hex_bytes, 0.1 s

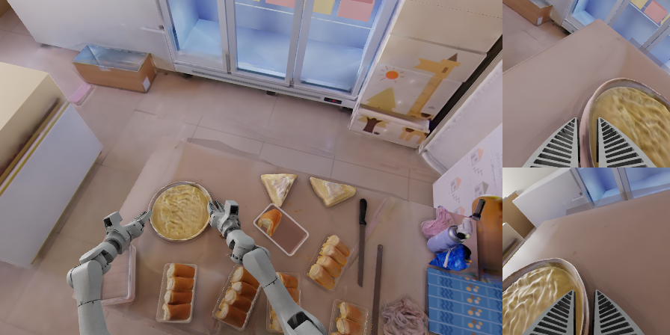R -167 1260 535, -41 54 74, 87 47 14, 22. L -449 1259 487, 20 63 75, 87 -47 16, 22. Camera 1294, 0 87 49, 100 0 0

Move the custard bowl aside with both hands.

7F98208147F78047F9D417E980280E800800800D41
